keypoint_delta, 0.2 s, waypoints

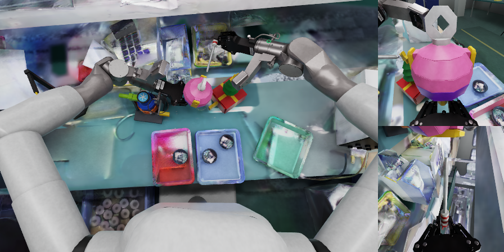R 75 591 466, -82 29 50, -29 -95 7, 16. L -12 678 287, 90 36 -25, -26 0 -96, 20. Camera 855, -3 96 27, 100 4 0

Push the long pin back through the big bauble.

R495499500494483501503513499 L500500500505500519495500481
